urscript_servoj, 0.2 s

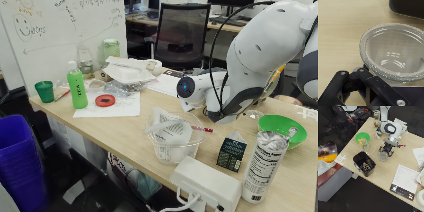R joints 24 76 -39 -79 -36 148 -63, 728 -215 27, 20 -81 -55, -97 -26 3, 75. Camera 255 512 522, 64 -55 -53, -64 -77 2
servoj([0.4136, 1.3327, -0.6733, -1.3834, -0.6327, 2.5757, -1.0920])
rq_move(43)

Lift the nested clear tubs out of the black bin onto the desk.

servoj([0.4119, 1.3479, -0.6863, -1.3743, -0.6398, 2.6078, -1.0681])
rq_move(42)
